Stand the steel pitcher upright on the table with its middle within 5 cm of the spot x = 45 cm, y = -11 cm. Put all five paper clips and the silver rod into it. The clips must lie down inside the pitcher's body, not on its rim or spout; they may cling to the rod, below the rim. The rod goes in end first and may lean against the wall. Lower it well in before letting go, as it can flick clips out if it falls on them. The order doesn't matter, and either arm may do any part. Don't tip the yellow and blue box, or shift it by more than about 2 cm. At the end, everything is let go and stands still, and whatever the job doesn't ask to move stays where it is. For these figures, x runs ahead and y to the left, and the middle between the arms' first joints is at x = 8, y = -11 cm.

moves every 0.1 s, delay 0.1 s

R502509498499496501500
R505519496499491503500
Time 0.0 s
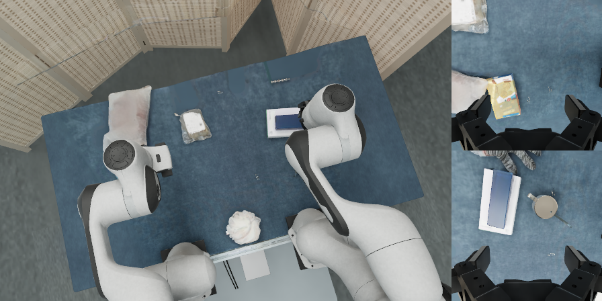C580 R565760311502600501524500403085e594676196 L445762278500600499526499403085e474676165

R508533493498485505500
R511545489497481507500
R507537490497485506500
R506539489497483506500
R505541489497481506500
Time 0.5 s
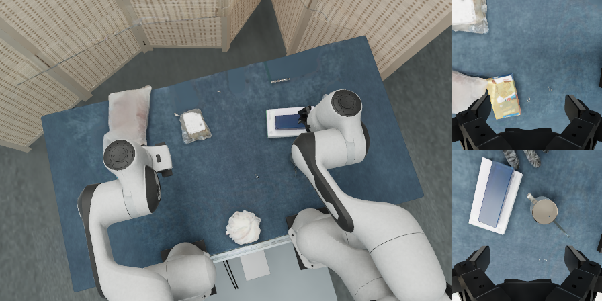C580 R569770309497600499539500408085e596676197 L445762278500600499526499403085e474676165

R503533492497485504500
R505538491496484504500
R507542492495481504500
R506535494496484503500
R508540493495483503500
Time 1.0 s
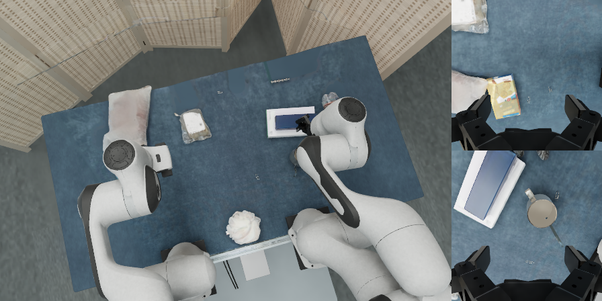C580 R570780306491600496555502417085e598676198 L445762278500600499526499403085e474676165

R509544493494481503500
R508536495495484502500
R509538494495484501500
R509537494495484501500
R509536494495484501500
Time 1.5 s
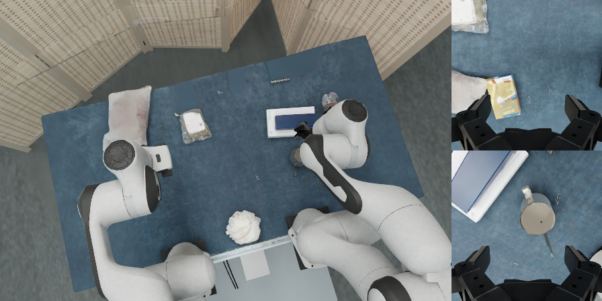C580 R573792304486598489571502430085e600673208 L445762278500600499526499403085e474676165

R507529495496488500500
R507526496496490499500
R506524496497490499500
R506522496497490499500
R506521496497491499500
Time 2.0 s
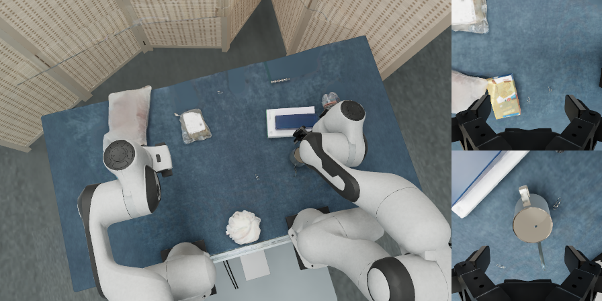C580 R575800302486598484579502439085e599670216 L445762278500600499526499403085e474676165

R506520496497492499500
R506519497497493499500
R506518497497493499500
R505518497497493500500
R504515498498494499500
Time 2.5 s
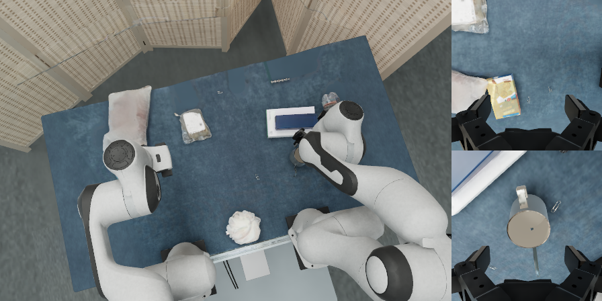C580 R576804301486597481583501444085e598669221 L445762278500600499526499403085e474676165

R503512499498495499500
R503510499498496499500
R502508499499497499500
R502507500
R502507500
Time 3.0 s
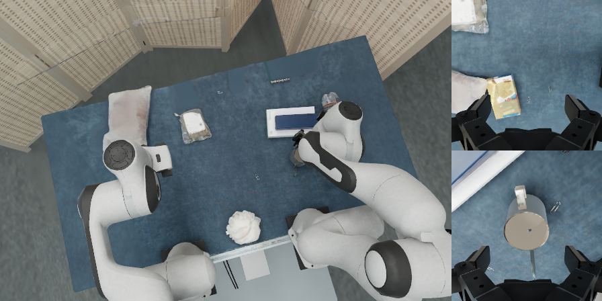C580 R576806301486597480585501447085e598669223 L445762278500600499526499403085e474676165

R502507499
R503506500
R503503500
R502501501
R501498502
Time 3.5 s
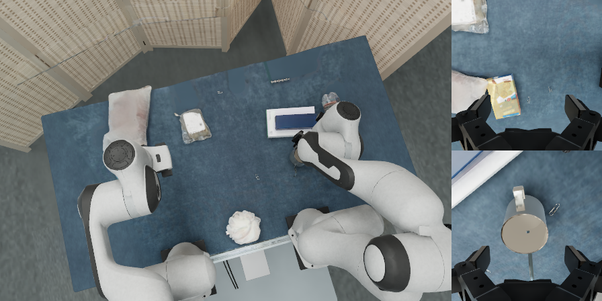C580 R577808300487597479586500448085e597669226 L445762278500600499526499403085e474676165

R500497502
R500498501
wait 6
R499504499
R498509500
R498516500
R497524501
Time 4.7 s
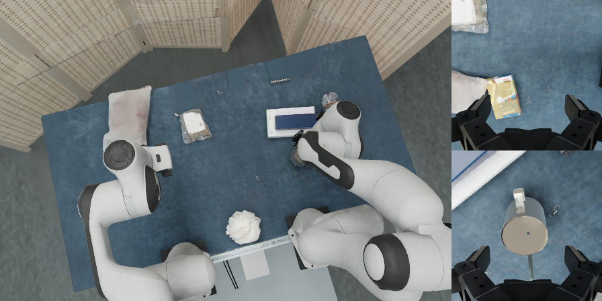C580 R577808301488597479586500449085e597668227 L445762278500600499526499403085e474676165

R497529500
R497529500
R497527499
R497519500
R497516500
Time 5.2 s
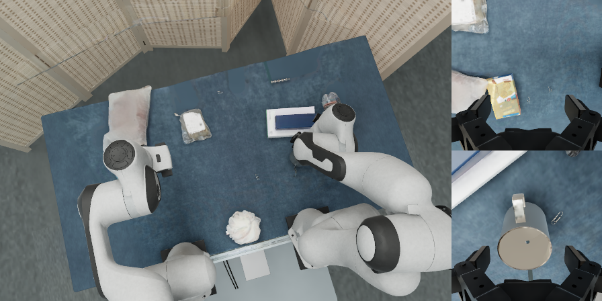C580 R577816301489597479587499450085e594668236 L445762278500600499526499403085e474676165

R497513501
R496512502
R497513502
R497514502
R498513501
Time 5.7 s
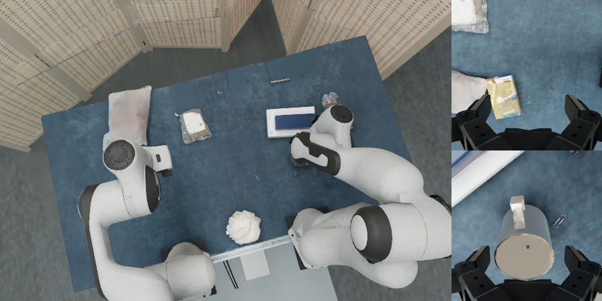C580 R577820301489597479587499450085e591668241 L445762278500600499526499403085e474676165

R498511501
R498508502
R498505502
R497504503
R497503503
